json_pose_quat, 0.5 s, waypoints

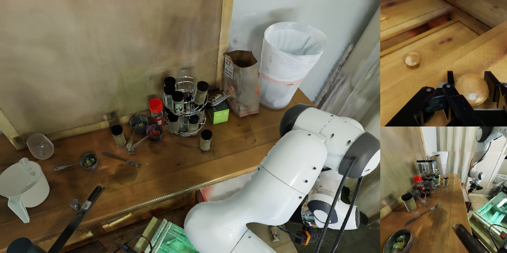R 345 -89 -196, -3 73 -69, -58 55 60, 43. Camera -186 25 898, 56 28 -78, 46 -89 2
{"arm": {"position": [0.345, -0.089, -0.196], "rotation": [0.110, -0.286, 0.873, 0.380], "gripper": 0.043}}

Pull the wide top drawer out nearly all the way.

{"arm": {"position": [0.298, -0.142, -0.193], "rotation": [0.106, -0.285, 0.868, 0.392], "gripper": 0.018}}
